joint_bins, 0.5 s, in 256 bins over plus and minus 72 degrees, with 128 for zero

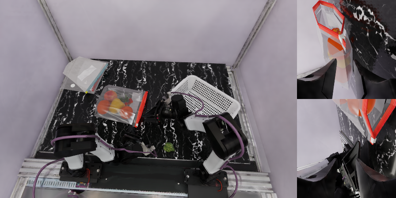R joints 29 94 37 28 -42 71, 256 -1 130, 24 90 -36, -10 -34 -93, 33. L joints -77 100 22 35 -56 55, 214 79 55, 90 -22 -38, -36 13 -92, 31. Camera -188 -42 967, 55 4 -83, 6 -100 0

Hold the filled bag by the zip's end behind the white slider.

128 128 128 128 128 128 95 134 136 131 138 132 134 94
